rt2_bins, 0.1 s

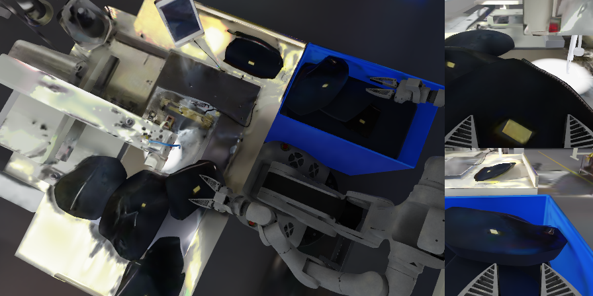R 198 -598 20, 89 0 -45, 0 -100 0, 47. L 733 189 95, 87 4 -48, 4 -100 -1, 99. Camera 617 174 1462, 7 -14 -99, -91 -42 0

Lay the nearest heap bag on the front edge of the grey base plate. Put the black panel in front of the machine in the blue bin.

0 128 128 130 128 128 128 153 128 128 129 128 128 128 128
